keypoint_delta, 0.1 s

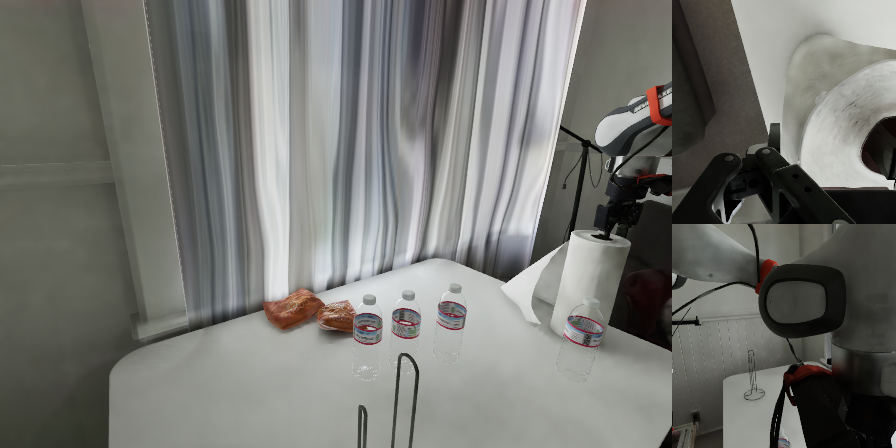R 713 279 786, 1 100 0, -94 1 -35, 65. Camera 547, 1 30 95, 100 -2 0

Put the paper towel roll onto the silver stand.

R496502497505500501496500499
